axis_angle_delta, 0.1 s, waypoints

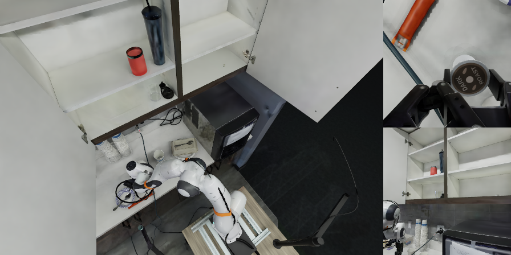R 552 378 71, 0 -1 -100, 83 56 0, 50. Camera -36 291 1530, 47 -30 -83, -53 -85 0

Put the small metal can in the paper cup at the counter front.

position: 0.5 -0.3 2.4; rotation: 0.23 -0.65 0.73 0.3; gripper: 4.0
